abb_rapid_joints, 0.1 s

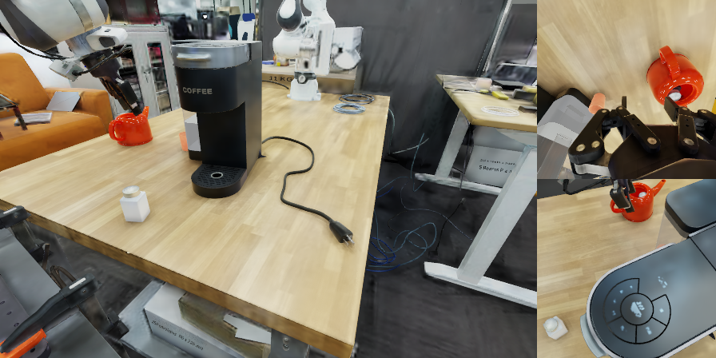R joints 3 33 28 -118 -60 153 85, 555 316 123, 34 -2 -94, 14 99 2, 63. Camera 143 -443 337, 72 48 -50, 56 -83 2
MoveAbsJ [2.9,32.5,27.6,-117.8,-60.4,153.2,84.9], vmax, fine, tool0;
g_MoveTo 63.4;

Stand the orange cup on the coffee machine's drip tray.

MoveAbsJ [6.4,31.1,23.7,-116.7,-60.8,147.5,97.9], vmax, fine, tool0;
g_MoveTo 67.9;
